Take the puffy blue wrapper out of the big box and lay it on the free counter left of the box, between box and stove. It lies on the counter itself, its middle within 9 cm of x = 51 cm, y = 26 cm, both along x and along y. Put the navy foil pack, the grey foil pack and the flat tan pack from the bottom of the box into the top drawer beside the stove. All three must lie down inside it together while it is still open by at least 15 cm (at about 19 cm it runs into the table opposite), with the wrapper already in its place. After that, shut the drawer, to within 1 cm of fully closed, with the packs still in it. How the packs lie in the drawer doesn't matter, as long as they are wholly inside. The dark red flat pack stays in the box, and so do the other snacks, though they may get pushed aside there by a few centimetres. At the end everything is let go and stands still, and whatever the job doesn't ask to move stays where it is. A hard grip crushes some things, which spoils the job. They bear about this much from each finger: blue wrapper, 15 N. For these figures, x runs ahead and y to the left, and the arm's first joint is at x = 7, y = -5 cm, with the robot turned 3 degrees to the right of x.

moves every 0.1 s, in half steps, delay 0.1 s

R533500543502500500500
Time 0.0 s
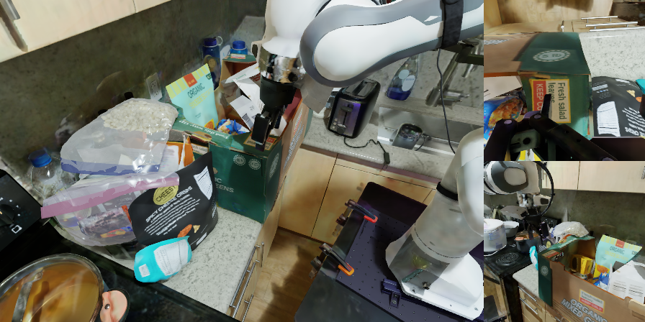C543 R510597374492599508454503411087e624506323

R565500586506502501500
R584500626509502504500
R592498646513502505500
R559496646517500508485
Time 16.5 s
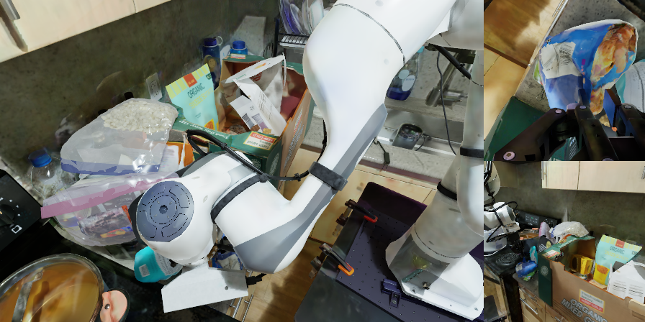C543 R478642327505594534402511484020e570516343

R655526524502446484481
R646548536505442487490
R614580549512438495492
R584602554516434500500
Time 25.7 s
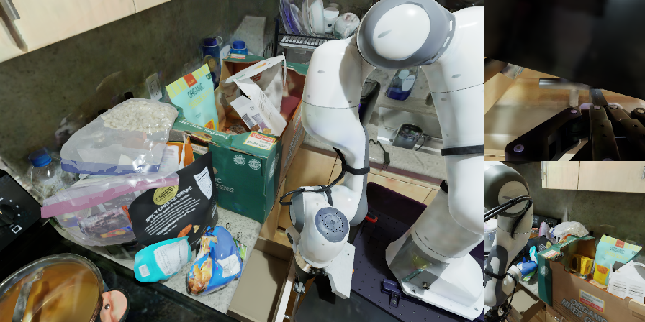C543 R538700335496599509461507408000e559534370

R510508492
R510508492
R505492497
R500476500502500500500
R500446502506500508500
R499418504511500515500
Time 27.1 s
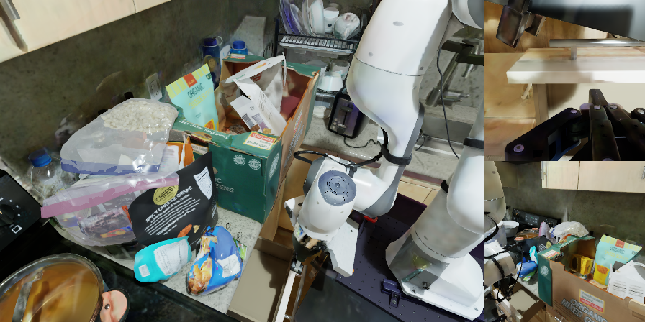C543 R532676338493599508458504409000e580513352

R490420533510496502500
R493418535510494500500e613460367
R495416536510494500500e618466379
R494412532508494500500e620472396
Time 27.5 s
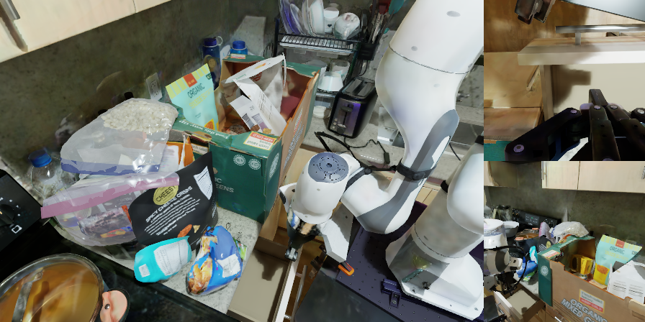C543 R529668342494600507457504410000e589508341

R495408530509494498500e624478415
R492408525507494498500
R496380540503494497514
R498356557499494494512
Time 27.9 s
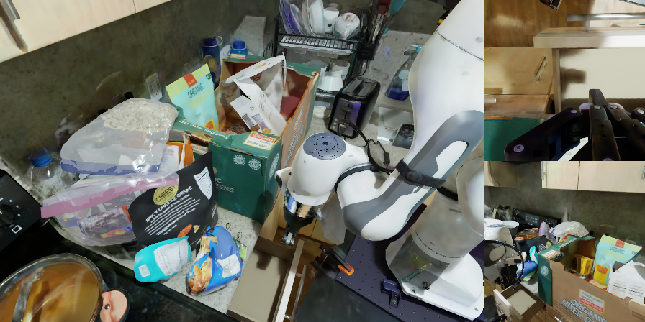C543 R527659348495600508458505409002e601505332

R509332579498496493526
R519318589497496495517
R533316591495496497533
R541320593495498497523
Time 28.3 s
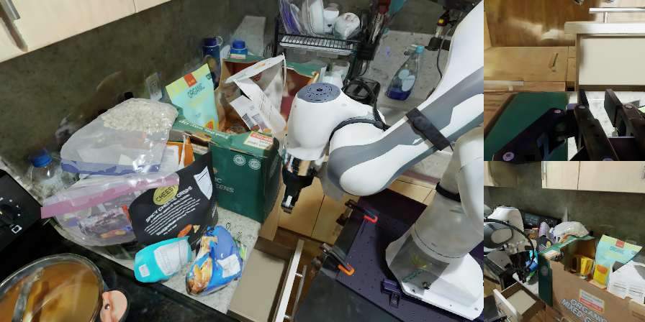C543 R528639361498600505459504409028e618505327

R546322596495498495531
R548326598495498495522
R541334603496498493531
R534340605496498491522
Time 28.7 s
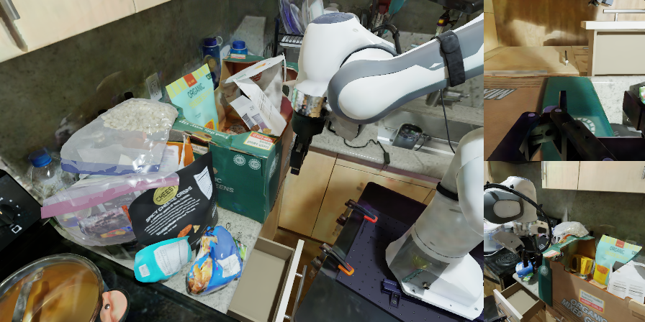C543 R533616377498600500460499409063e631507323

R502366610497498489519
R472390613497498487510
R428430618496498484500
R393462624493498480500
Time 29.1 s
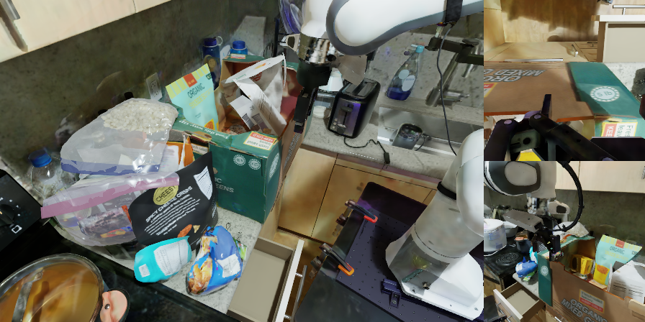C543 R534597393497600497460496408087e629507325

R366484627491498479500
R349494628489498479500
R347504621486498482500
R351510612486498482500
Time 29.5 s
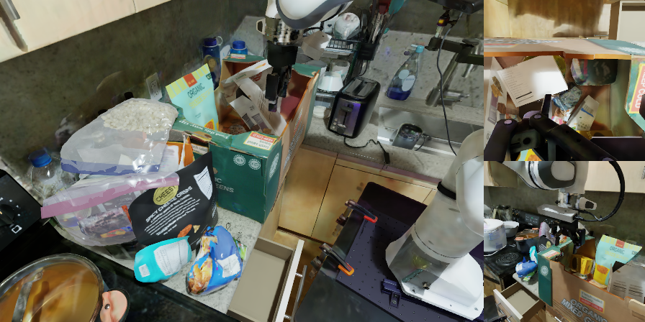C543 R520595410501600495460496408087e610504338

R372534592483498484500
R389556574483498484500
R417594545481498485500
R438620524481500485500
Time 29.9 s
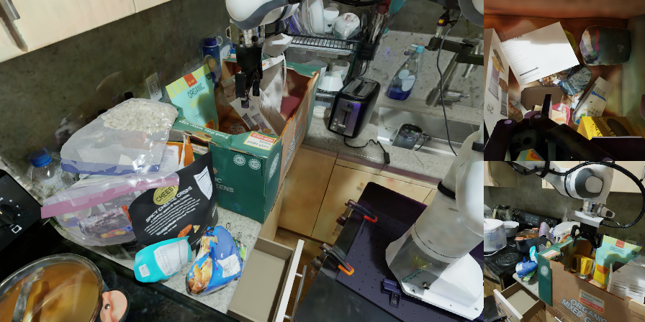C543 R502605427507599488460491409087e583513356

R454638503481500485500
R461644492481500487500
R458640479482500489500
R451634472483500492500
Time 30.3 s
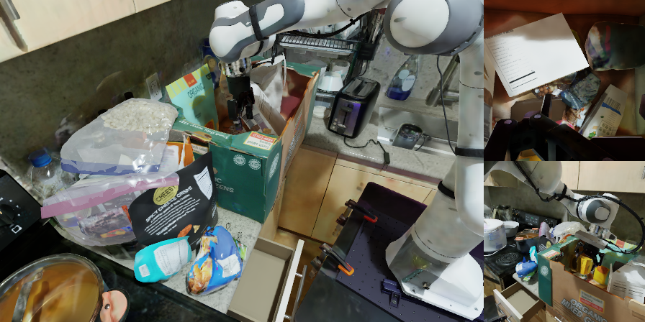C543 R499630430514596477459485410087e570524366

R447628464485500494500
R444624459485498494500
R450578469489498495500
R456532479494500499500
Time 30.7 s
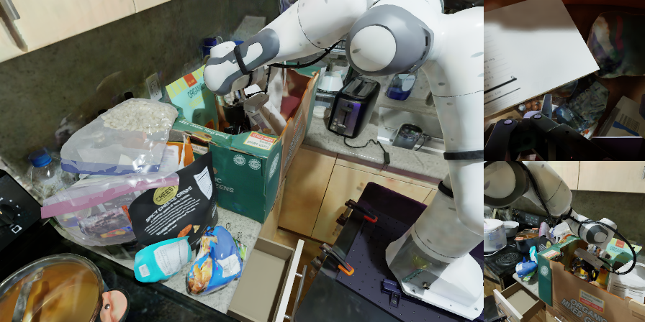C543 R497654426519593469458479411087e561535373

R460492488
R463468491
R466460487
R469464484
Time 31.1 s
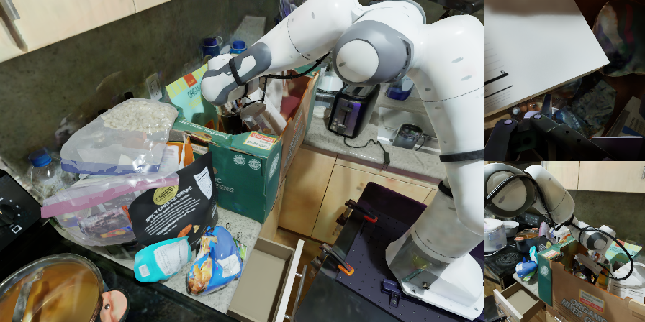C543 R495659426519593468458478412087e558540375

R478468482
R490476481
R501484488
R508492494
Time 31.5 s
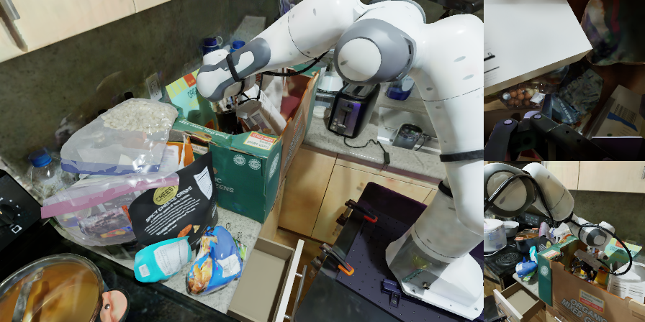C543 R490656425518593468459477412087e558539375

R509498498
R508502500
R506502501
R506502501
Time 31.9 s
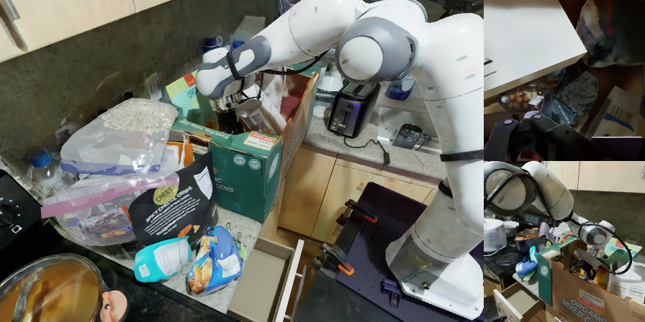C543 R491655424518593467458477412087e559539375

R504502501
R504502499
R502502499
hold
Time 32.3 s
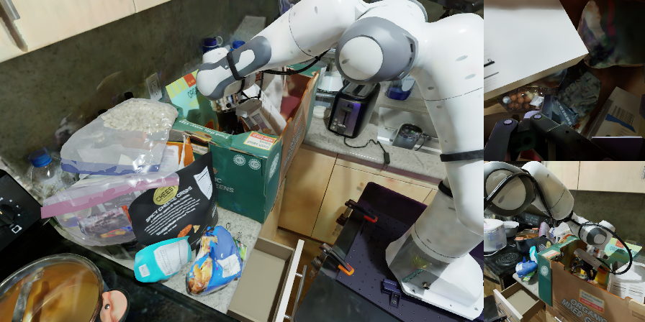C543 R491655424519593467458478412087e559539375

hold
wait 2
R499536496495486505500
R499570494487472511500
R499588494486470513500
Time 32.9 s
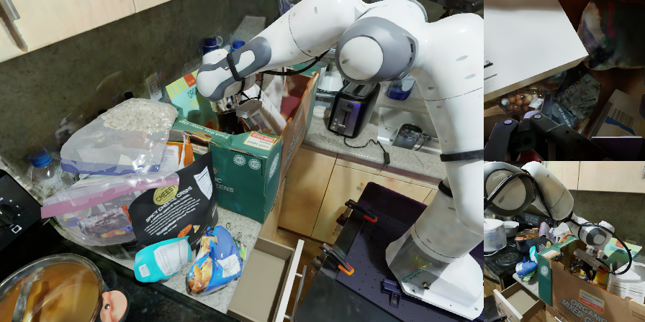C543 R492656423520592467460476411087e558539375

R500598502489476512500
R498592508495484511500
R496580507498490508500
R494566507500494508500
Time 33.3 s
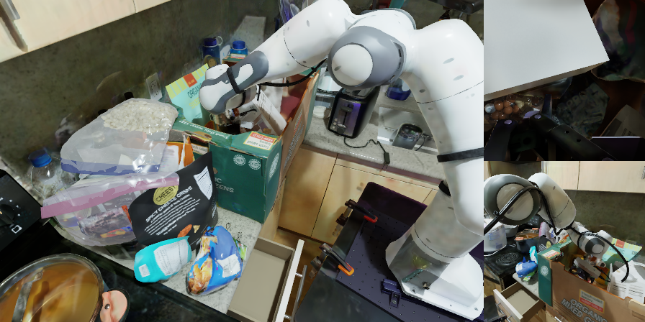C543 R494667421520591464469471409087e557543378

R494558507501494506500
R494550507501494506500
R494548507501494506500
R492550506501504502500
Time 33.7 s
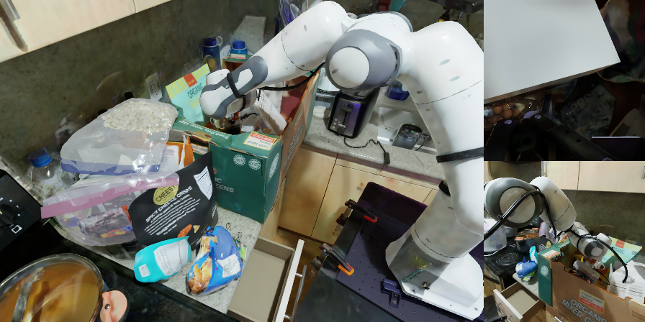C543 R494670421520591464470471409087e556545378

R490552506502512500500
R489556503503522495495
R489558501502530490495
R490560498503534488494
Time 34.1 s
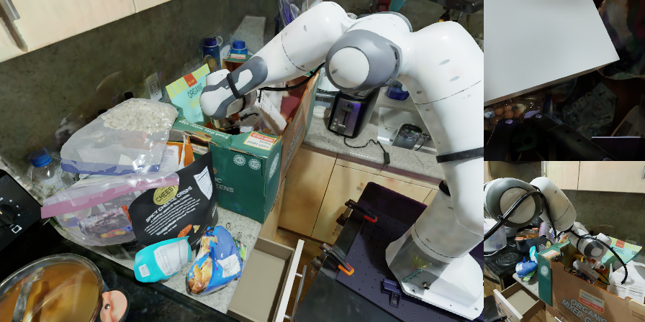C543 R493670422520591465465473410084e556545378

R490562491501538486500
R495560488499528489500
R497558487496518493500
R499556485495510495500
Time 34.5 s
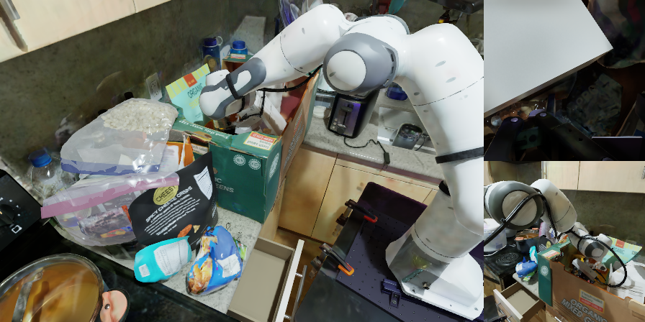C543 R492671423519592465451477416080e556546379

R501554486495506497500
R502552484495506497500
R502552484495504497500
R502552484495504497460
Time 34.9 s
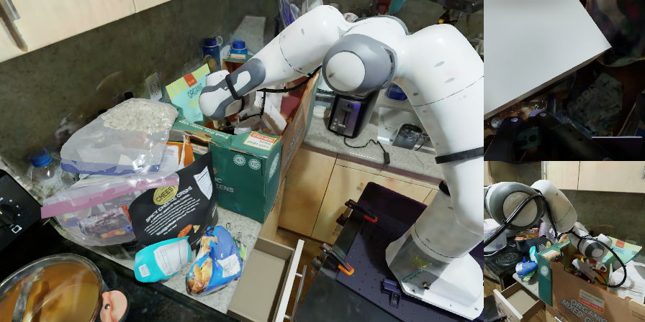C543 R492672423519592465450478417080e556547379

R502552484495504497460
R502554484495504497460
R499554479492504498460
R498552477492502498460
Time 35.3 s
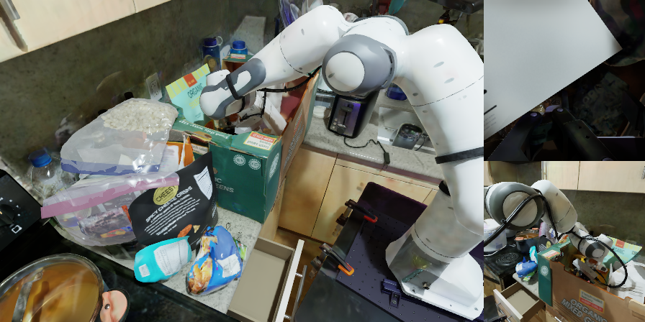C543 R492672424519592465449479417052e556547379

R496550476492502498460
R496550476492502498463
R494550474492502498472
R490548475494502501480
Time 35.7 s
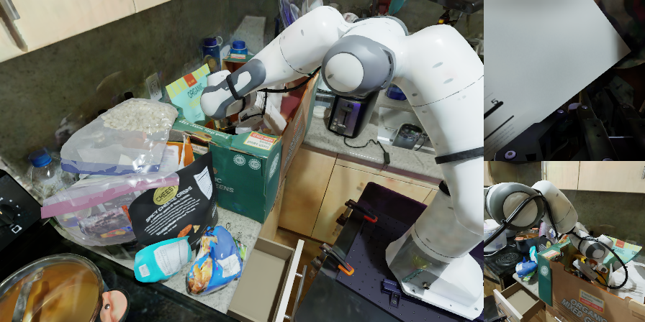C543 R493672424519592465448479417019e556547379

R490548475494502501481
R490548475494502501481
R488548474494502501490
R488548474494502501490
R488548474494502501490
R488548474494502501490
R500500500500500500490
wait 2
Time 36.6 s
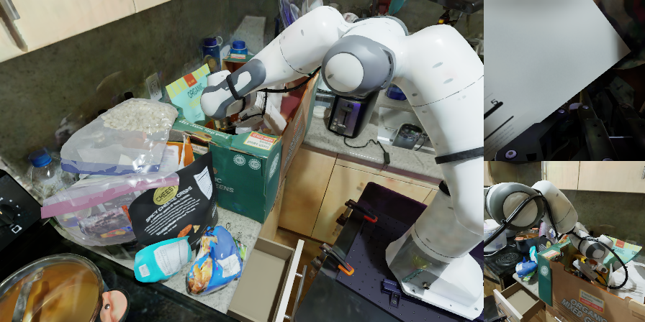C543 R493672424519591465448479417018e556547379

R500506500500500500490
R500510498
R500510498
R499508498
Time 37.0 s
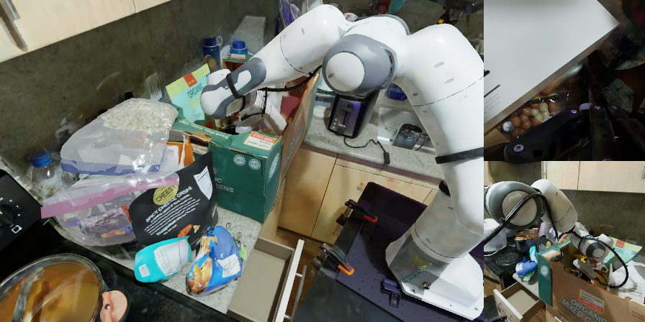C543 R493671424520592465448479417000e556546379

R498508500
R498508500
R498508501
R498506501
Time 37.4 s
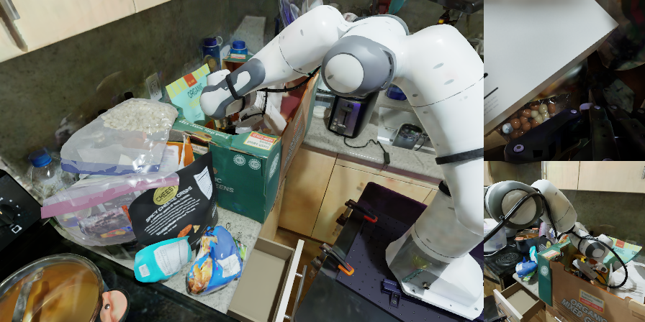C543 R494671424520591465448479417000e555547378

R498506501
R498506501
R498506501
R496492501500498500529
